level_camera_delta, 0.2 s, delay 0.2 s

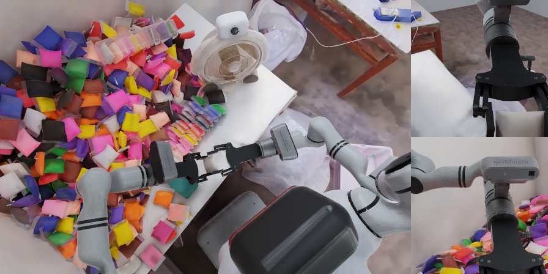R 28 711 113, -96 3 -26, -26 0 96, 54. L -3 730 104, 76 61 21, 27 0 -96, 47. Camera 849, 0 97 26, 100 0 0

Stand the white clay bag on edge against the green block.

R500502499500500500474 L500500500500500500481
